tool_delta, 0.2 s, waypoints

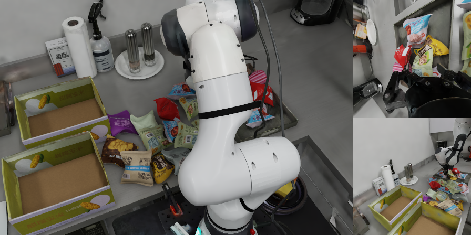R 218 1017 996, 57 82 6, -78 57 -25, 88. Camera 1103, -1 76 65, 100 1 0

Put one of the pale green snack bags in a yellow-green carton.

R490499509499497499500
